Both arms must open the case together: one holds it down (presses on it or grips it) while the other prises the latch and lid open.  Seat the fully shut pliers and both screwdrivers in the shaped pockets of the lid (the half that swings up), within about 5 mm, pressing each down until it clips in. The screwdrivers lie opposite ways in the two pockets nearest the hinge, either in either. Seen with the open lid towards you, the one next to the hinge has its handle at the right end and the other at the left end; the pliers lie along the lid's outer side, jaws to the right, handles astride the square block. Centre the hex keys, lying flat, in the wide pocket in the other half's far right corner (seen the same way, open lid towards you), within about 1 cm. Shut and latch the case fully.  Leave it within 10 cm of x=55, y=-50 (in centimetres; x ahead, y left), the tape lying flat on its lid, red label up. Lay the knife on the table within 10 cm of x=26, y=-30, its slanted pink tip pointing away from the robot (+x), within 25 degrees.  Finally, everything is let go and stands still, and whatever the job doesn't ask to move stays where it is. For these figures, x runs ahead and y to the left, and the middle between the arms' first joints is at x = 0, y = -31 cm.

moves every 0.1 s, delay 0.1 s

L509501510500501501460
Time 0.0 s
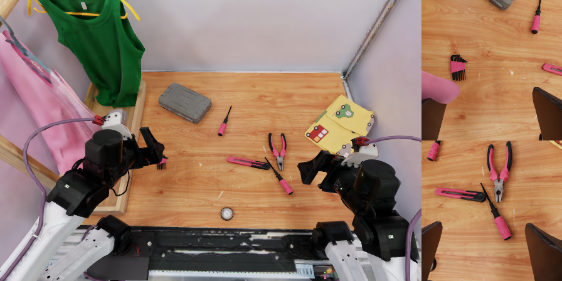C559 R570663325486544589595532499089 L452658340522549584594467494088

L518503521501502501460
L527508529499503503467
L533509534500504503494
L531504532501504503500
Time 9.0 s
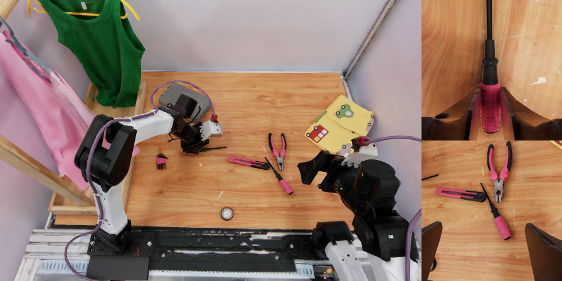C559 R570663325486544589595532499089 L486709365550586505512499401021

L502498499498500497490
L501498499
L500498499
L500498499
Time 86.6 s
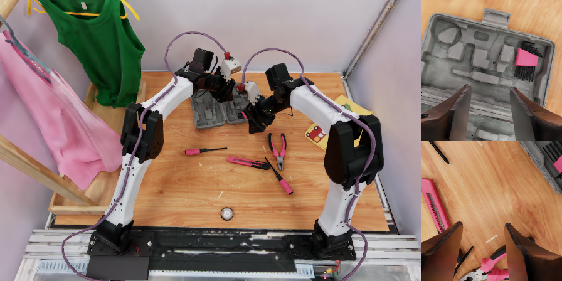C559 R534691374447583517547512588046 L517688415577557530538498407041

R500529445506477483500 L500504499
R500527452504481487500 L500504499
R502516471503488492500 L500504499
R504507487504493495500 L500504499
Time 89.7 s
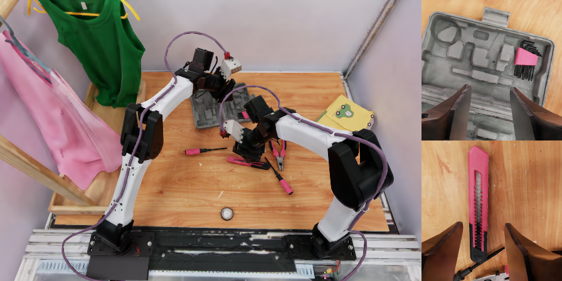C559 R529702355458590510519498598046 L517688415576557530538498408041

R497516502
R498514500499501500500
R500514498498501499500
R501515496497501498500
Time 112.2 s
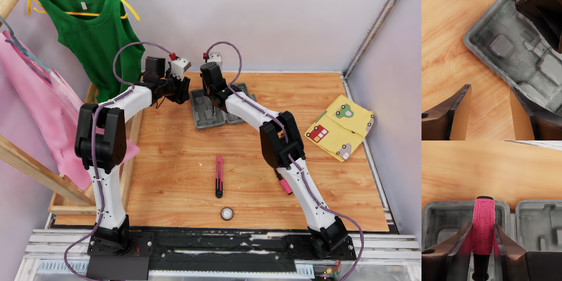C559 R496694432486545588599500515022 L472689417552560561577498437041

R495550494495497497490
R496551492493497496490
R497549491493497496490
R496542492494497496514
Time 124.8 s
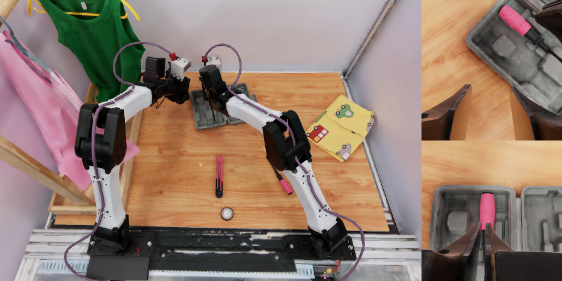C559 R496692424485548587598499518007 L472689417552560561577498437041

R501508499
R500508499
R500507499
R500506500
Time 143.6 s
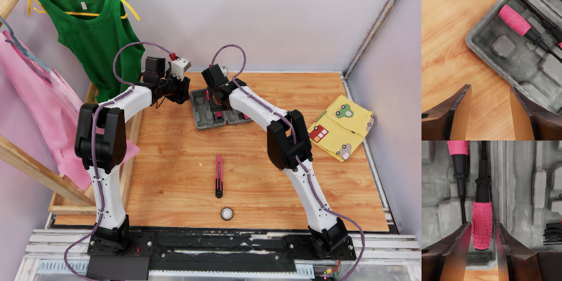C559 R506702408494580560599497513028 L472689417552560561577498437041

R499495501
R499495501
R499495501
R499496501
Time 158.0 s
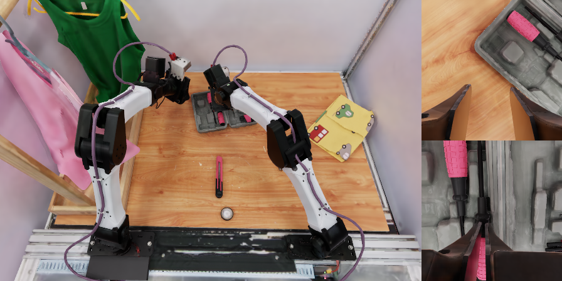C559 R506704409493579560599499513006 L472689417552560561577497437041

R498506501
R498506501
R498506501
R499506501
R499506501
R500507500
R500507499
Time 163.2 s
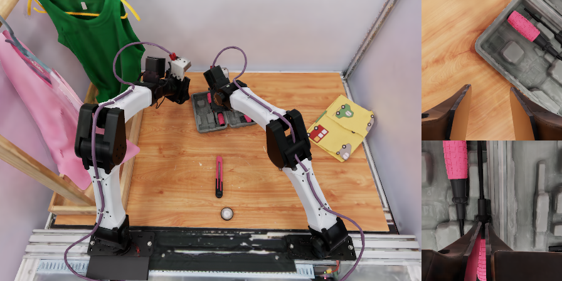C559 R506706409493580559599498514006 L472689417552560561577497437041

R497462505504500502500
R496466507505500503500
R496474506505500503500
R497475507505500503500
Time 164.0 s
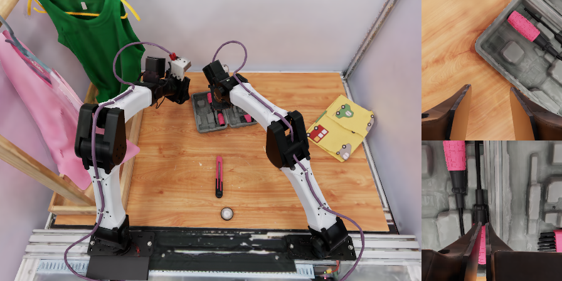C559 R507701408495582557599497514006 L472689417552560561577497437041

R497483504504500502500
R497485504503500502500
R499490502
R500491501
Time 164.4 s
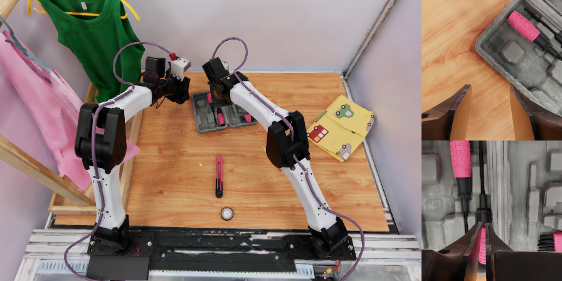C559 R506698410493580559599498514006 L472689417552560561577497437041

R500493500
R501495499
R501495500
R500496499
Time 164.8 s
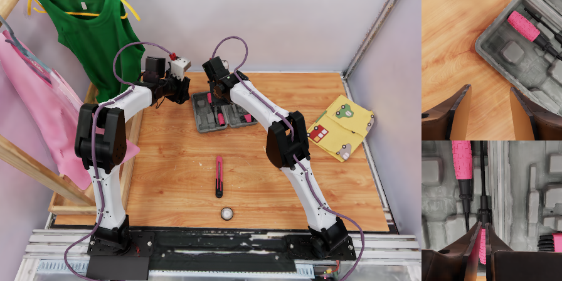C559 R506697410493580560599498514006 L472689417552560561577497437041

R500497499
hold
hold
R501503499
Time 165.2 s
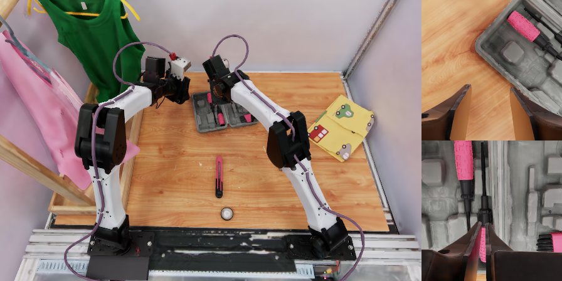C559 R506696410493579561599499514006 L472689417552560561577497437041

R501503499
R501503499
R501503499
R500503499
R500503499
R503493497500500500540 L488499498501495500500
R506483495500500500540 L476498497501490500500
R508478496504501501540 L467499492500488500500
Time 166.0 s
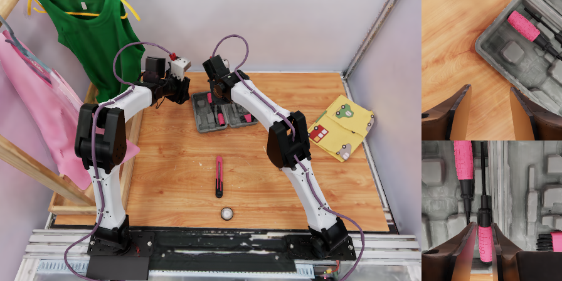C559 R506695409493580560599498514044 L471690416551561561578497438041

R508474499509501503525 L459494490501487500500
R514480494510502503520 L468485496503490500500
R518484494512502504509 L481481501505493500500
R523487492512502504500 L492483504505496500500
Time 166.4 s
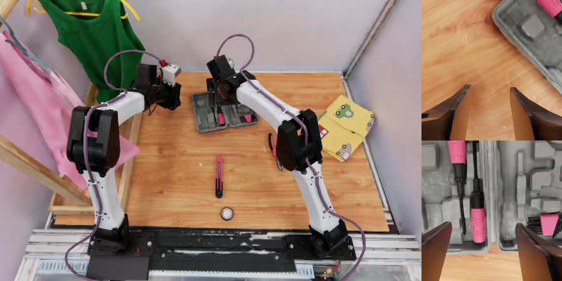C559 R510691404493578562599498513068 L462692413545563563583496445041

R528489490512503503500 L497488502504498500500
R530489490513503503500 L497489501503498500500
R530489489513503503500 L498490501503498499500
R522490494512502503500 L498490501503498499500
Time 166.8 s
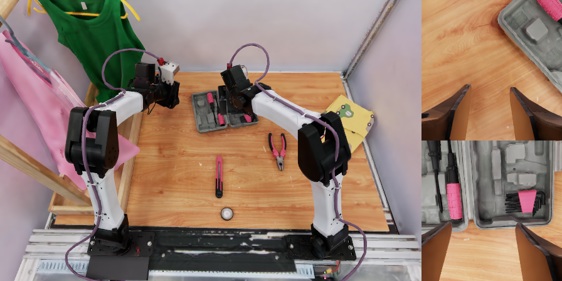C559 R521690395494575566599498511069 L462691413544562565584497446041

R522491494512502503500 L498492501
R523493492511502503500 L499495501
R527497487510502502500
R529495485510503502500 L499503500
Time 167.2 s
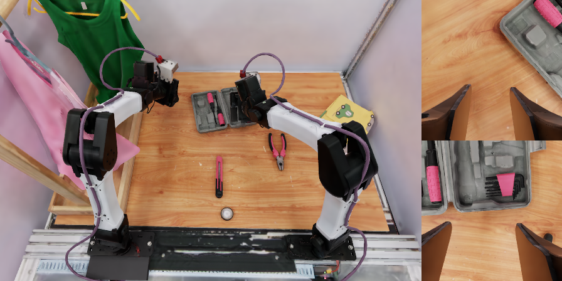C559 R530688388495570571600499509069 L461688414543560567585498447041

R529493487511503502500 L499504499
R530494485511503502500 L499503499
R521496493509502501500 L499503499
R521500493509501501500
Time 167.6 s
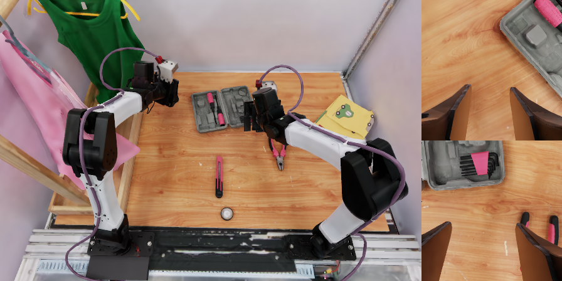C559 R540687379496566575600499506069 L461688414543560567585498447041

R522505492509501501500
R529512483509501501500
R521507490507501501500
R517506494508500502500
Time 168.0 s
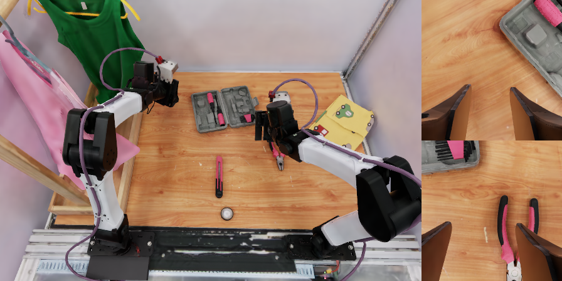C559 R550690372499562579600498503069 L461688414543560567585498447041

R513508496508500502500
R517517490506500502500
R513515491505499502500
R507510497504499502500
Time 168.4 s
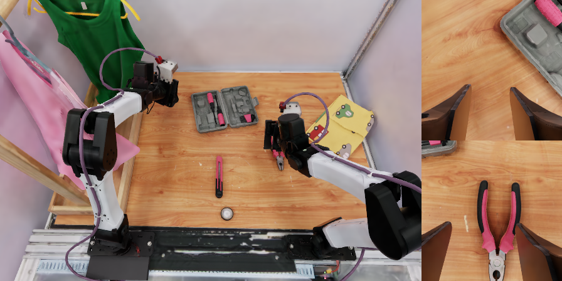C559 R558695366501558581600498500069 L461688414543560567585498447041

R503507499503498502500
R502508499502498502500
R502510498
R501510498500498501500
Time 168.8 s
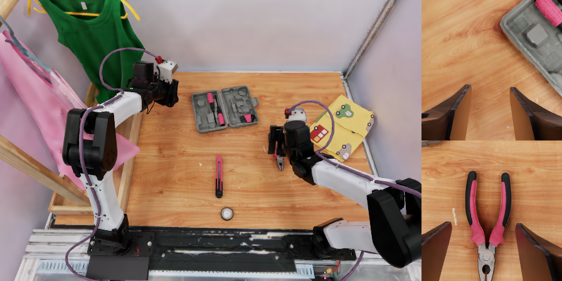C559 R560696364502557582600498499069 L461688414543560567585498447041

R500509499
R499508500
R500508500500498501500
R500508499
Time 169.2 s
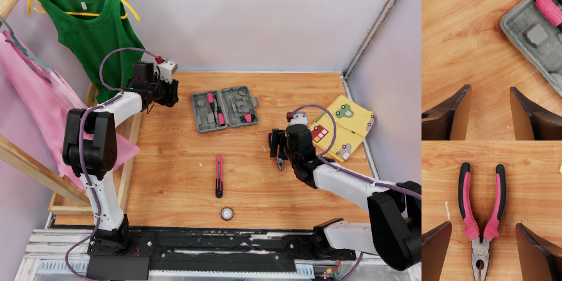C559 R562698362502558582600497499069 L461688414543560567585498447041

R499506501
R497505502
R496504504
R495504504
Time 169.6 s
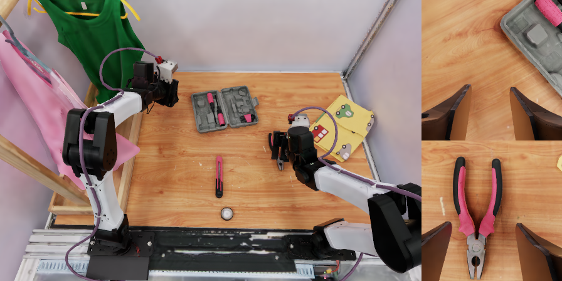C559 R563699361503558581600497499069 L461688414543560567585498447041

R495504504
R495504504
R496504503
R497505502
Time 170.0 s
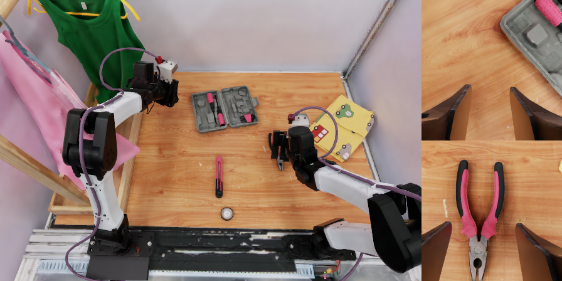C559 R562698362501557582600498500069 L461688414543560567585498447041

R498506500
R499505500
R500503499
hold
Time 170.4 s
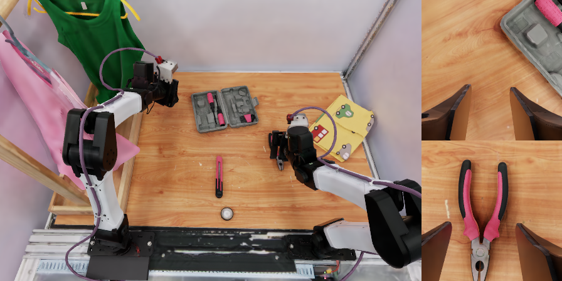C559 R562700362500557582600499501069 L461688414543560567585498447041

hold
hold
R495504504503502501500
R490508508506502502500
R492518507505502502500
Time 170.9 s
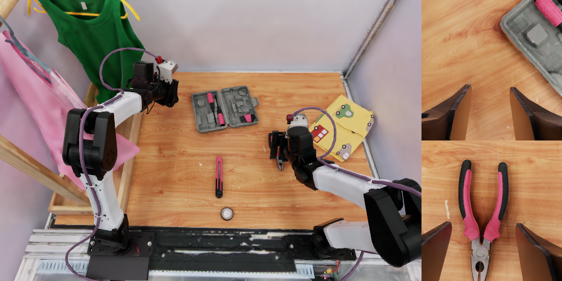C559 R562701362500557582600499501069 L461688414543560567585498447041

R495522504503502502500
R498516504503503502500
R499510505504503502500
R500509503503503501500
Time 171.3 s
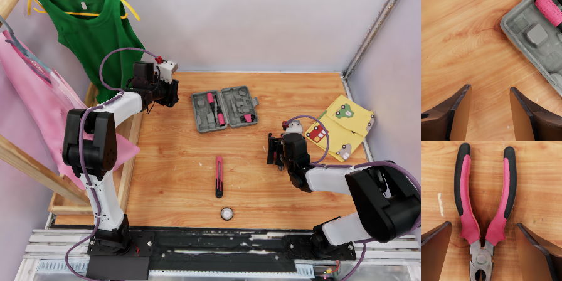C559 R561710362500558581600498502069 L461688414543560567585498447041

R502513500501503501500
R502509499500503500500
R502509497498503500500
R503509494496502500460
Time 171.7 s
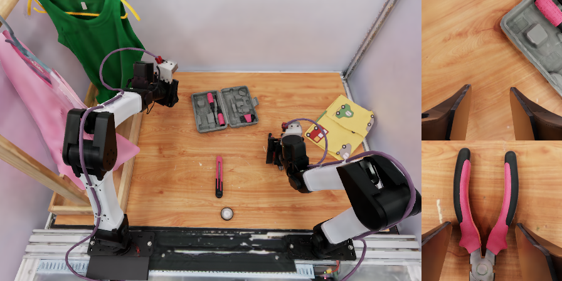C559 R560711363500555584600499501069 L461688414543560567585498447041

R503509493496502500460
R502509493496502500460
R501510493496501500460
R501509493496501500460
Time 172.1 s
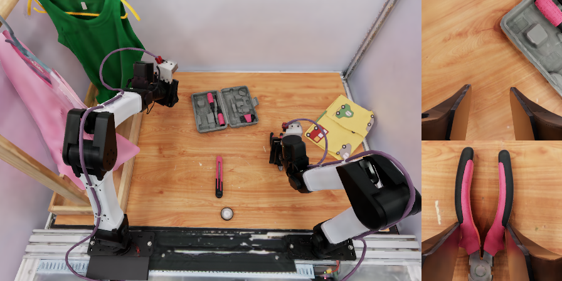C559 R561711364501555584600499500047 L461688414543560567585498447041

R501509493496501500460
R501509493496501500490
R501509493496501499490
R501509493496501499490
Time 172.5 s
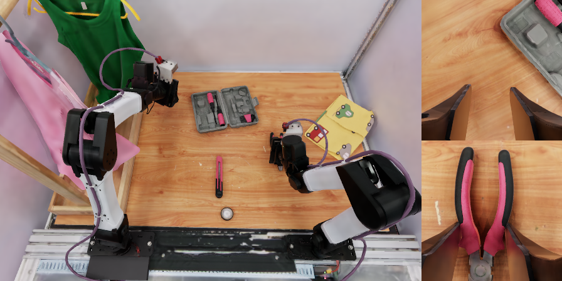C559 R561711364501554584600499499047 L461688414543560567585498447041

R501509493496500499490
R504506485491500497490
R507502477486500496490
R506485478486500496490
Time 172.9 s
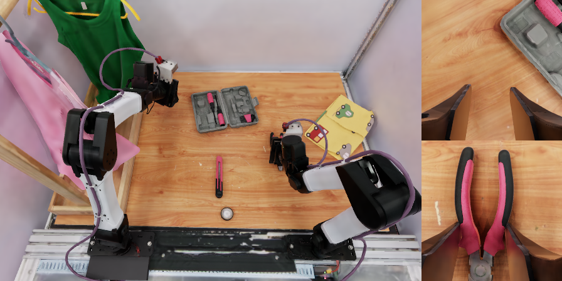C559 R561711363502555583600499499047 L461688414543560567585498447041

R504467483489500496490
R488450504496500498490
R471435526503500500490
R452430545509498502490
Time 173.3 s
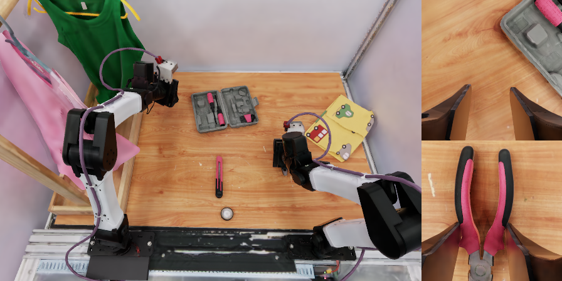C559 R561706357504567574600495499047 L461688414543560567585498447041

R443432553511498503490
R440449553510498502490
R439460551508498501490
R438468550508497501490
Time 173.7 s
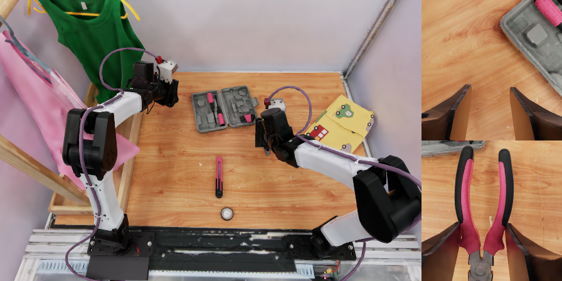C559 R544694370498565576600496506047 L461688414543560567585498447041

R437469551508497502490
R436470552509497503490
R436470551509497502490
R435471550508497502490
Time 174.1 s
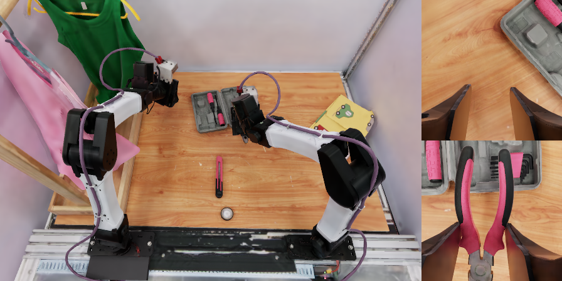C559 R524694383494566575599495512047 L461688414543560567585498447041

R436471549508497502490
R437469549509497503490
R439467548510497504490
R446473543510498505490
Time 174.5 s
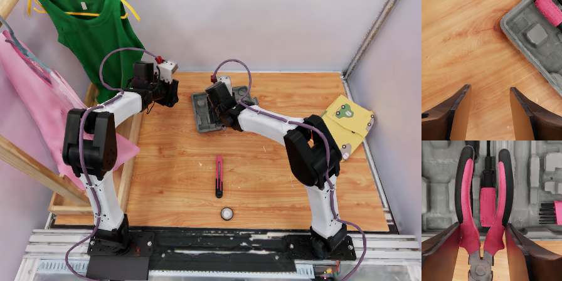C559 R505695396490566575598495518047 L461688414543560567585498447041

R451480539511498505490
R467494527509499504490
R479504519509500504490
R488494513509501504490
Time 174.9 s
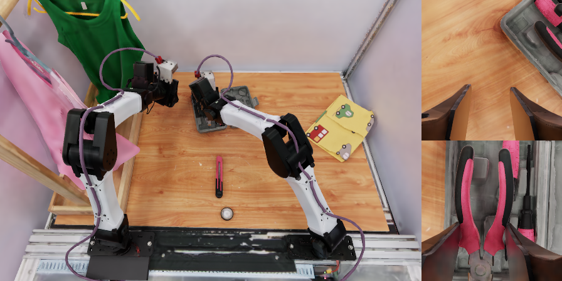C559 R493701405487565575598496521047 L461688414543560567585498447041

R489478514511501505490
R489469515511501506490
R490469514511501506490
R490469514510501505490
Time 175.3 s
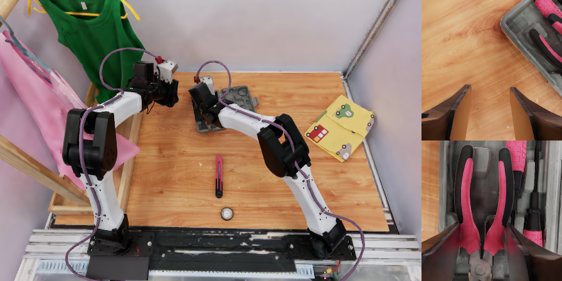C559 R492705405488566574598495521047 L461688414543560567585498447041

R490469514510501505490
R491470513510501505490
R491472512509501505490
R492474510508500504490
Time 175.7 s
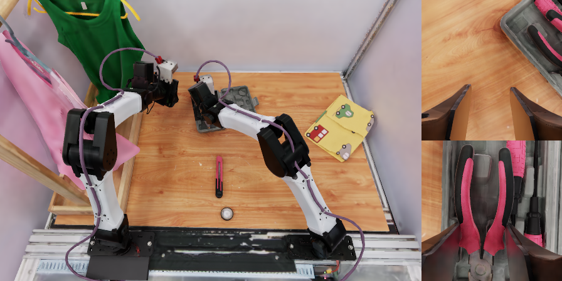C559 R492704406487563577598496520047 L461688414543560567585498447041

R494478507505500503490
R496482504504500502490
R499487502
R501493500
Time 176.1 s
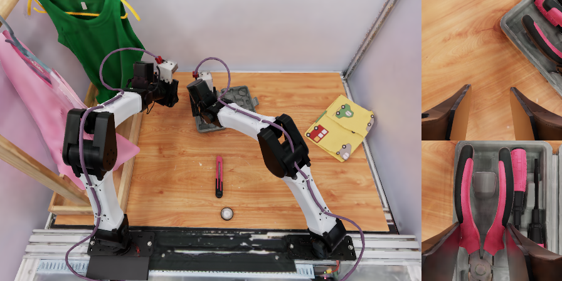C559 R490700408486558580598498519047 L461688414543560567585498447041

R502495498
R502495498
R502495498
R501496498
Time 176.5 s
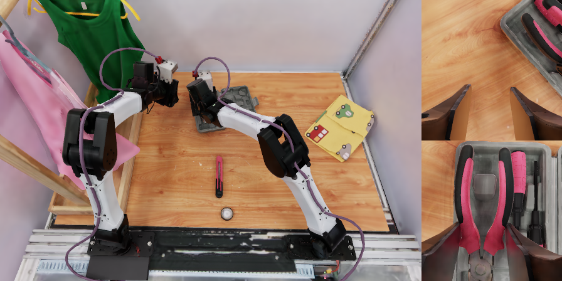C559 R489699409486558580598498519047 L461688414543560567585498447041

R501497498
R502501498
R502505498
R502507498
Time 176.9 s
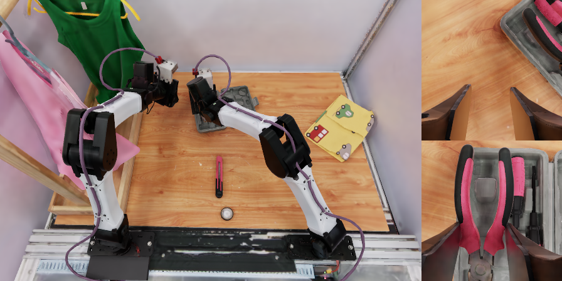C559 R489696409485556581598499519047 L461688414543560567585498447041

R502507498
R501506498
R501505498
R501505499
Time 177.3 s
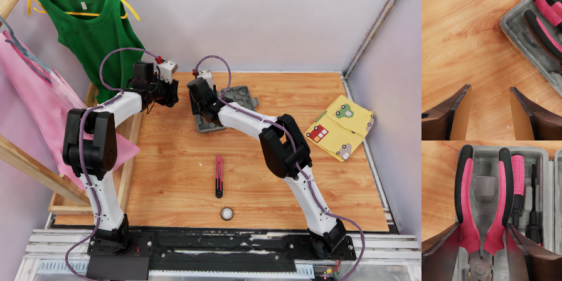C559 R490697409485557581598498519047 L461688414543560567585498447041

R501504499
R500503499
R500503499
R499505506
R499506513
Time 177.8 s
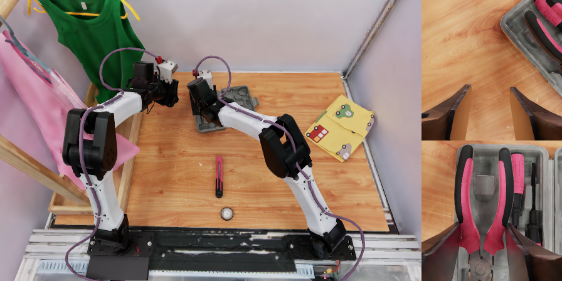C559 R490697408485557581598498519047 L461688414543560567585498447041

R497510515
R496515517501500501490
R497527512
R500537508
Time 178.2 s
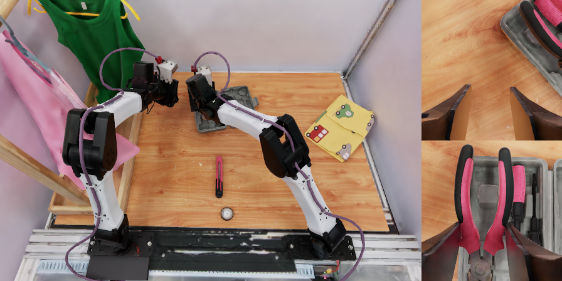C559 R488694410485555582598499519047 L461688414543560567585498447041

R500539507
R501538506498500499490
R501533505
R501530505
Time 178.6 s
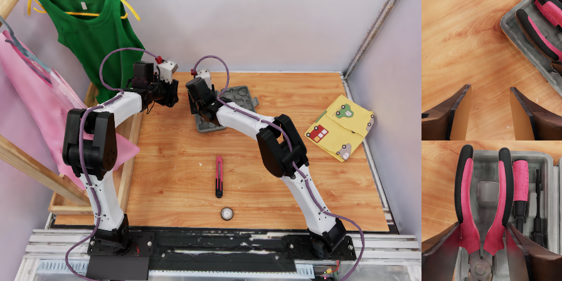C559 R488699410485556581598498520047 L461688414543560567585498447041

R502528505498500500514
R502526505498500500507
R502526505498500500506
R503527503497500499500
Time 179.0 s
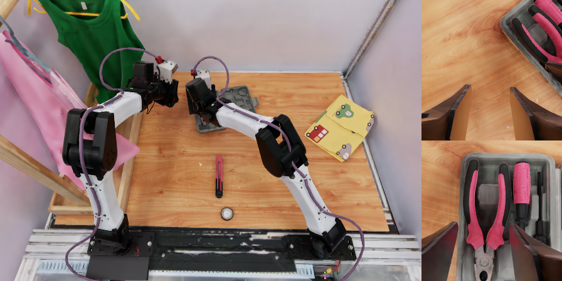C559 R487699412484554583598500519054 L461688414543560567585498447041

R505528500495500497500
R504519498496499498500
R501507497497499499500
R500493495
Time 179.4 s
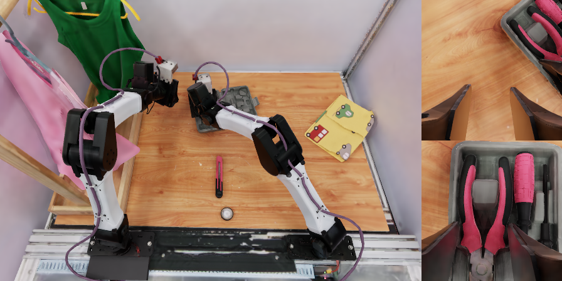C559 R489706412485557581598498519053 L461688414543560567585498447041

R502488494497499498500
R501479495498499499500
R499471497
R499471498
